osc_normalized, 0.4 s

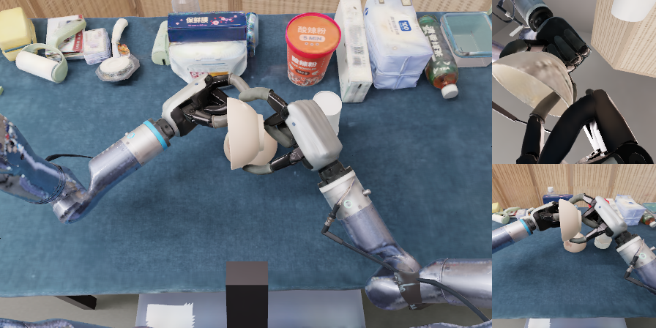R 344 1 188, -6 100 -1, 82 5 58, 97, tips -34 64 141, -32 155 136, -35 79 81, -47 80 67, -56 85 47. L 392 9 196, -27 -79 55, 95 -32 1, 33, tips 23 93 120, 42 127 134, 33 87 75, 49 84 63, 61 85 46. Camera -1 0 701, 49 1 -87, 0 -100 -1

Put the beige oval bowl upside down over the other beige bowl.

[0.000, 0.001, -0.002, 0.000, 0.000, 0.000, -0.46, 0.000, 0.000, 0.000, 0.000, 0.000, 0.000, 0.000, 0.000, 0.000, 0.000, 0.000, 0.000, 0.000, 0.000, 0.000, 0.002, 0.036, 0.001, 0.003, -0.002, -0.003, 0.24, 0.000, 0.000, 0.000, 0.000, 0.006, 0.001, 0.000, 0.000, 0.000, 0.000, 0.000, 0.000, 0.000, 0.000, 0.000]
